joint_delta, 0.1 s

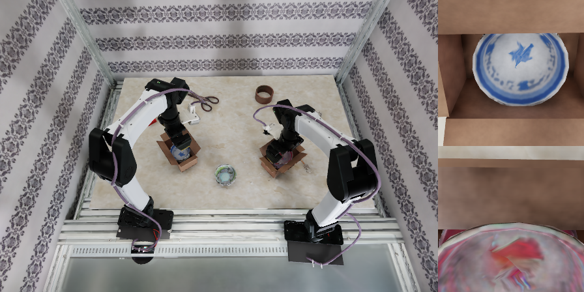R joints 22 96 70 -62 0 -22, 277 -192 88, 3 1 -100, 69 -73 1, 79. L joints -16 95 84 -80 0 33, 276 214 160, -1 2 -100, -78 -63 0, 92. Camera -193 -7 925, 50 6 -87, 9 -100 -2

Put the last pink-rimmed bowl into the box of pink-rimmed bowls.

R500513460536499500487 L500500500500500500501
